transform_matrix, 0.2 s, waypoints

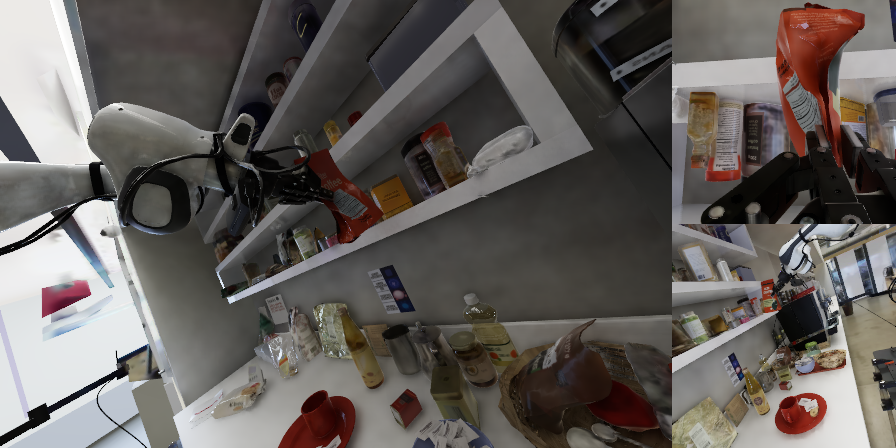R 660 -227 587, 85 -6 -52, 8 100 2, 15. Camera 356 -545 483, 67 73 10, 69 -58 -43
matrix: -0.514 0.084 0.854 0.660 0.060 0.996 -0.063 -0.227 -0.856 0.019 -0.517 0.587; gripper: 0.015

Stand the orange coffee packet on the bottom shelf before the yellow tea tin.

matrix: -0.500 0.087 0.861 0.669 0.039 0.996 -0.077 -0.225 -0.865 -0.005 -0.502 0.597; gripper: 0.000
